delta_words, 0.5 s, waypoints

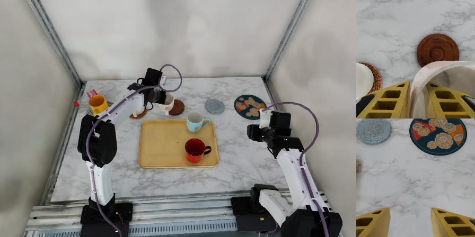R 343 736 460, -2 72 69, 100 0 3, 39. L -83 734 644, 17 77 61, 97 -1 -25, 11. Camera 897, 1 82 57, 100 -1 0

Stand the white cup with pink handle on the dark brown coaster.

R right 0 close 1 L right 44 down 49 away 56 tipnear 3 cw 4 tipleft 2 close 11
